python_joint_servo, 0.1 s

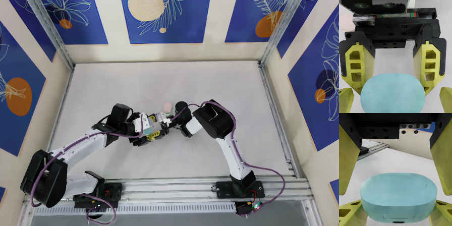R joints 37 135 59 72 -72 -14, 265 96 78, -32 95 -2, 93 32 19, 58. L joints -27 72 36 -14 23 41, 254 100 103, 35 -61 -71, -93 -31 -19, 84. Camera -179 -9 961, 52 0 -86, -2 -100 -1
right.servo_j([0.649, 2.350, 1.032, 1.257, -1.251, -0.239])
right.gripper.move(0.058)
left.servo_j([-0.475, 1.255, 0.631, -0.247, 0.401, 0.715])
left.gripper.move(0.084)

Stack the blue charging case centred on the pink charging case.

right.gripper.move(0.018)
left.servo_j([-0.476, 1.269, 0.632, -0.224, 0.395, 0.707])
left.gripper.move(0.085)
